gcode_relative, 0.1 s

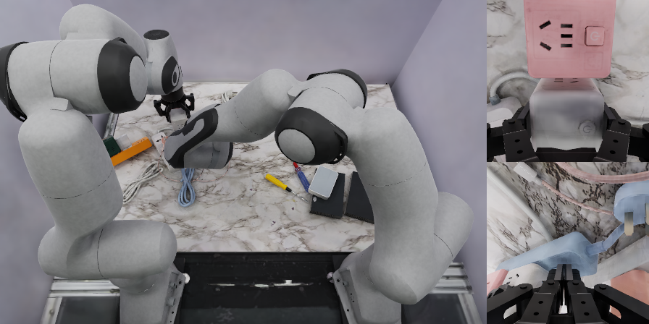R 485 247 59, 41 47 -78, -86 48 -17, 1. L 542 270 78, -7 -1 -100, 23 -97 0, 55. Camera -165 49 949, 51 -1 -86, -1 -100 0

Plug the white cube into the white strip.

T1 G91 G1 X0.0 Y0.0 Z0.0 A0.0 B0.0 C0.0 S0.0
T2 G91 G1 X0.0 Y0.0 Z0.6 A0.0 B0.0 C0.0 S41.8
